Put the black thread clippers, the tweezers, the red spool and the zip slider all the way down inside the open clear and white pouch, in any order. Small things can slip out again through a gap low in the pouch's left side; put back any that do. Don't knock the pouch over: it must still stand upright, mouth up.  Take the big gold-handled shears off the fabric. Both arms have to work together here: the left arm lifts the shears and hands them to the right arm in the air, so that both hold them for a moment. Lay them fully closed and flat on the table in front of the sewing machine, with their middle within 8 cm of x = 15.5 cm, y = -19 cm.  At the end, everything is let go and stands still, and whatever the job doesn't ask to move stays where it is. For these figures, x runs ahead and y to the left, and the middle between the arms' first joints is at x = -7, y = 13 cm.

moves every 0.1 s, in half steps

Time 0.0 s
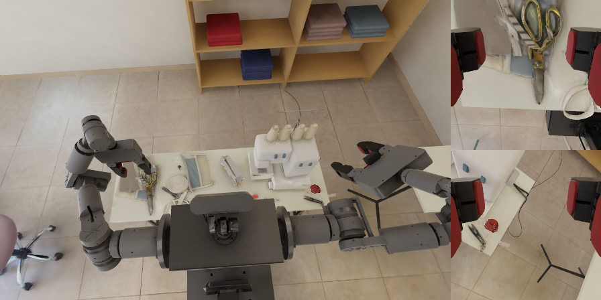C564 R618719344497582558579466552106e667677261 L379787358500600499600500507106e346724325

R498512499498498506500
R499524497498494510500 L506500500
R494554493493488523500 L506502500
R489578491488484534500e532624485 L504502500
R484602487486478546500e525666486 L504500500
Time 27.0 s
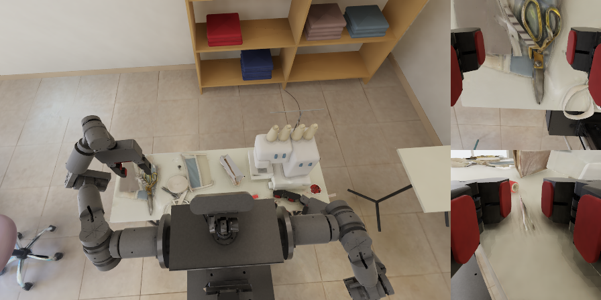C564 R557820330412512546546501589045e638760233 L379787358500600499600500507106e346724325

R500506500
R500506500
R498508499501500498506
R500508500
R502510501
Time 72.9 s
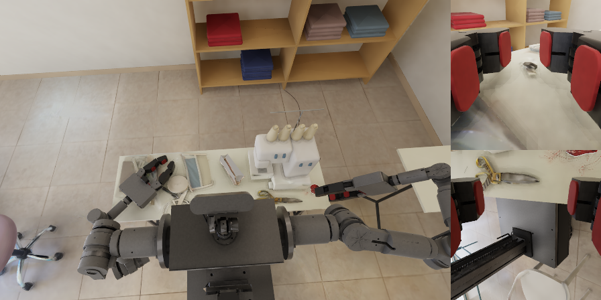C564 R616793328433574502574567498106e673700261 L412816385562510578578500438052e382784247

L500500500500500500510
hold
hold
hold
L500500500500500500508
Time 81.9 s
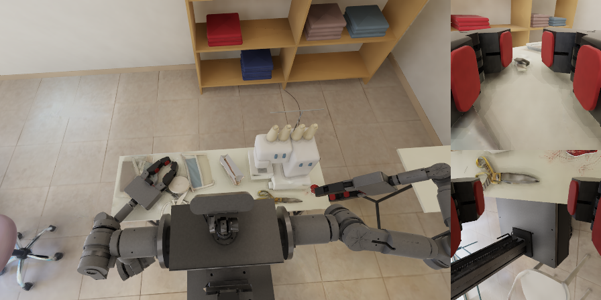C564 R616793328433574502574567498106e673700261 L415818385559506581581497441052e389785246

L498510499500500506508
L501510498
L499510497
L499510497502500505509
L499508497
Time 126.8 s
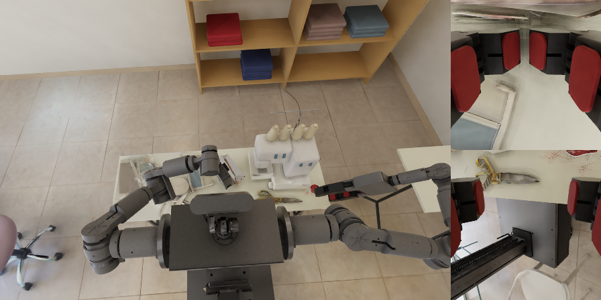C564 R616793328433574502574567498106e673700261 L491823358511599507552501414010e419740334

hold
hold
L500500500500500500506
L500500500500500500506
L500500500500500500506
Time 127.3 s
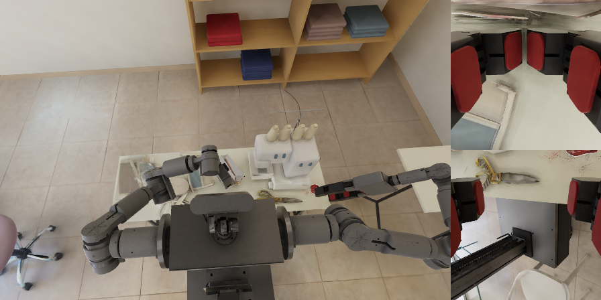C564 R616793328433574502574567498106e673700261 L491823358511599507552501414009e419740334

hold
hold
hold
L500500500500500500506
L500500500500500500505
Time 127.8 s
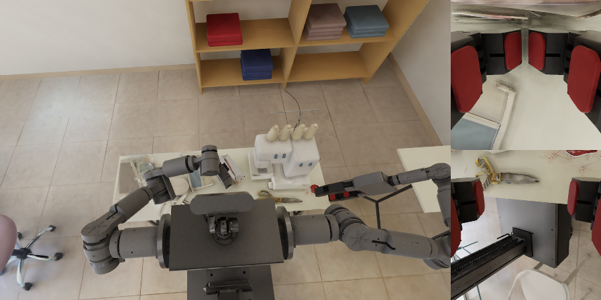C564 R616793328433574502574567498106e673700261 L491823358511599507552501414010e419740334

hold
hold
L500500500500500500506
L500500500500500500506
L500500500500500500506
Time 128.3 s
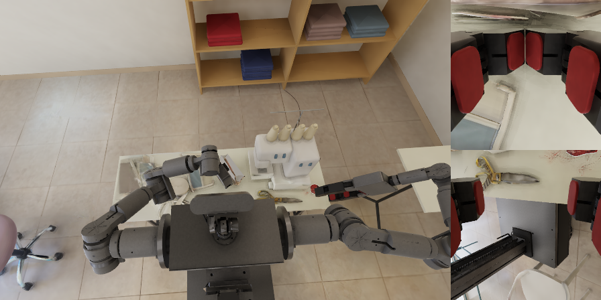C564 R616793328433574502574567498106e673700261 L491823358511599507552501414003e419740334

L500500500500500500506
L500500500500500500506
L500500500500500500505
hold
hold
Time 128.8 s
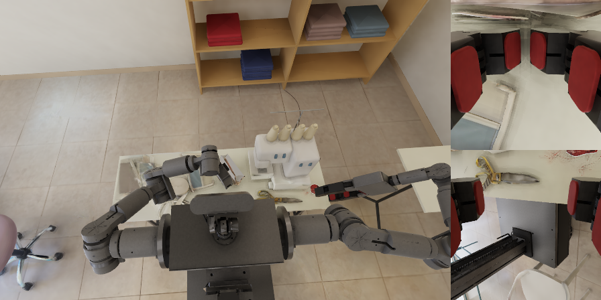C564 R616793328433574502574567498106e673700261 L491823358511599507552501414009e419740334

L500500500500500500506
L500500500500500500506
L500500500500500500506
hold
L500500500500500500506
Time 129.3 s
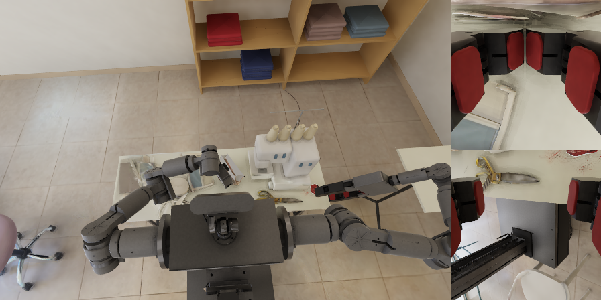C564 R616793328433574502574567498106e673700261 L491823358511599507552501414007e419740334

L500500500500500500505
hold
L500500500500500500506
L500500500500500500506
hold
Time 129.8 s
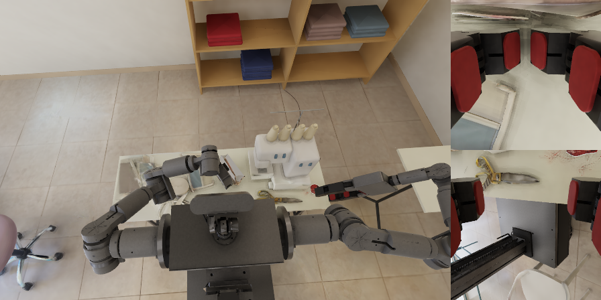C564 R616793328433574502574567498106e673700261 L491823358511599507552501414014e419740334

hold
hold
hold
L500500500500500500506
L500500500500500500506
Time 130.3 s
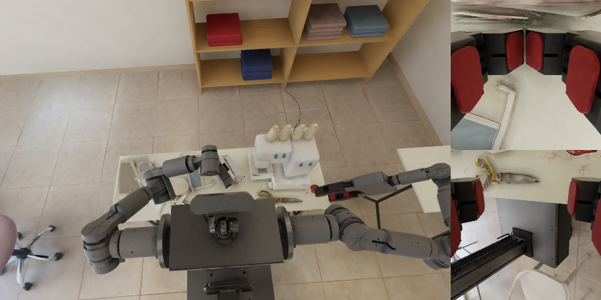C564 R616793328433574502574567498106e673700261 L491823358511599507552501414006e419740334

L500500500500500500506
hold
hold
hold
L500500500500500500506
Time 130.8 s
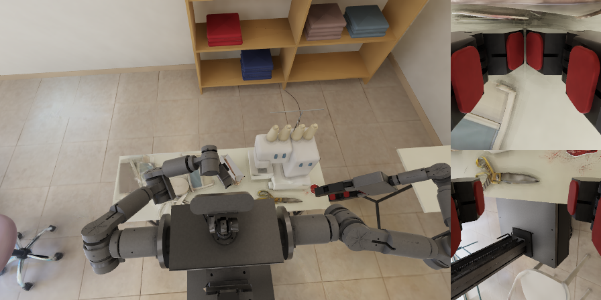C564 R616793328433574502574567498106e673700261 L491823358511599507552501414008e419740334

L500500500500500500505
hold
hold
L500500500500500500506
L500500500500500500506
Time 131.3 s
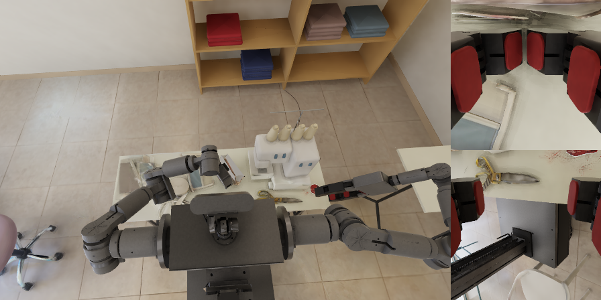C564 R616793328433574502574567498106e673700261 L491823358511599507552501414009e419740334

L500500500500500500505
hold
L500500500500500500506
L500500500500500500506
hold
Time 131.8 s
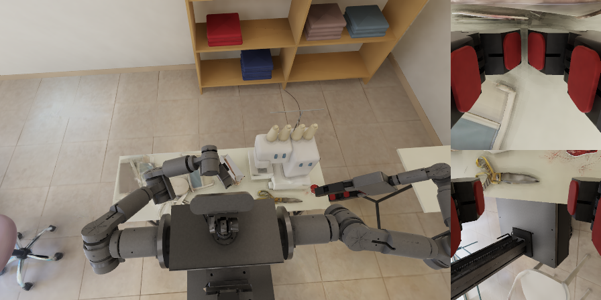C564 R616793328433574502574567498106e673700261 L491823358511599507552501414009e419740334

hold
hold
hold
L500500500500500500506
L500500500500500500506
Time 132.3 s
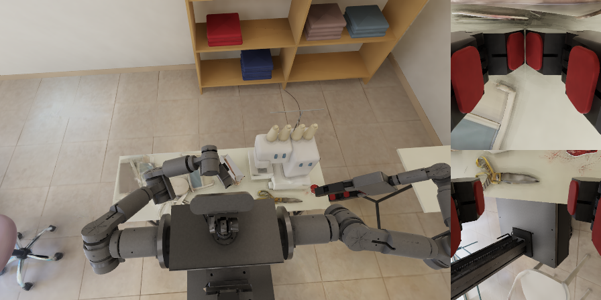C564 R616793328433574502574567498106e673700261 L491823358511599507552501414004e419740334

L500500500500500500506
L500500500500500500506
hold
hold
L500500500500500500506
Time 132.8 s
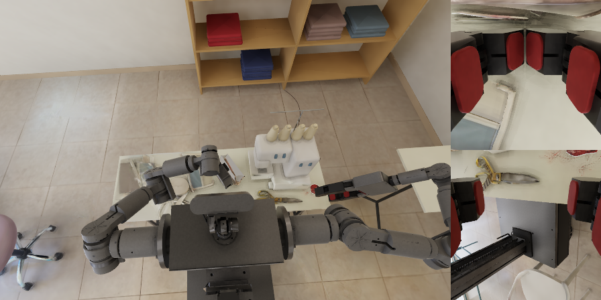C564 R616793328433574502574567498106e673700261 L491823358511599507552501414004e419740334

L500500500500500500506
L500500500500500500506
hold
L500500500500500500506
L497490501498500499496
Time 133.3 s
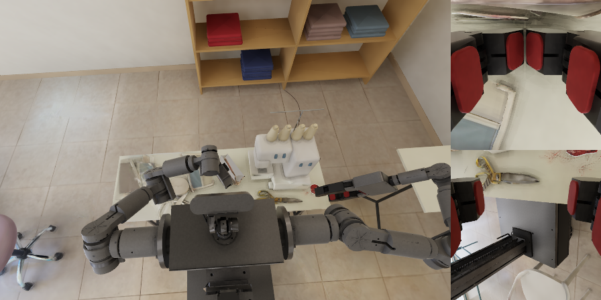C564 R616793328433574502574567498106e673700261 L491822358511599507552500414003e419740334

L493480501
L491490518494504498500
L489506532489506495499
L492508529490506494500
L494506521493504497500
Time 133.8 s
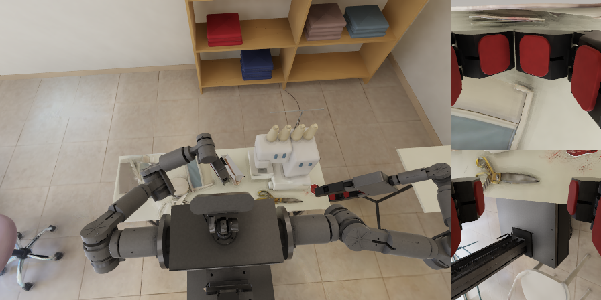C564 R616793328433574502574567498106e673700261 L488822363513599500548493413001e416737336

L497504512
hold
hold
hold
hold
L510500502498500495500
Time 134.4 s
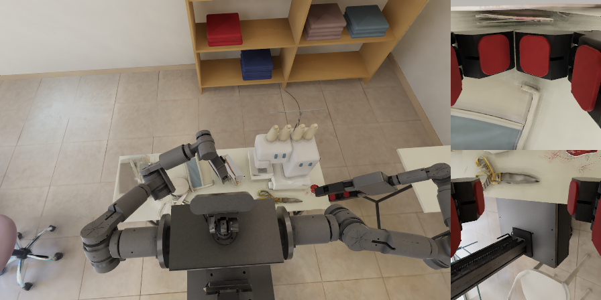C564 R616793328433574502574567498106e673700261 L488823365514599498548492413001e416736336

L522502505495500491500
L526506506496500494500
L521508506496500494500
L512512503
L502516501
